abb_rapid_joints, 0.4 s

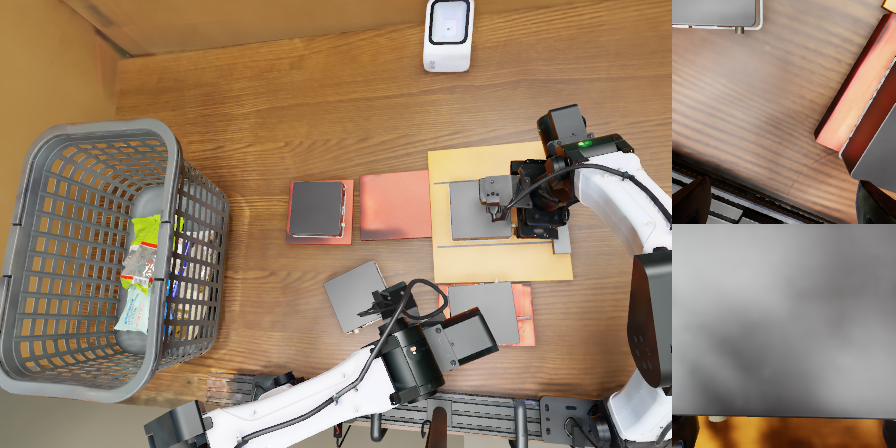R joints 10 116 74 -47 -19 -80, 351 -133 23, -2 31 -95, 100 3 -1, 87. L joints -65 85 56 -62 -3 -93, 107 36 101, 5 2 -100, 45 -89 0, 68. Camera 145 -11 858, 21 24 -95, 4 -97 -24
T_ROB_R: MoveAbsJ [10.0,116.4,73.5,-46.9,-18.7,-80.2], vmax, fine, tool0;
T_ROB_R: g_MoveTo 87.1;
T_ROB_L: MoveAbsJ [-65.3,84.7,56.4,-62.3,-3.5,-92.6], vmax, fine, tool0;
T_ROB_L: g_MoveTo 67.7;

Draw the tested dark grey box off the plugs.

T_ROB_R: MoveAbsJ [9.6,116.3,74.1,-47.4,-19.1,-80.8], vmax, fine, tool0;
T_ROB_R: g_MoveTo 86.3;
T_ROB_L: g_MoveTo 68.2;
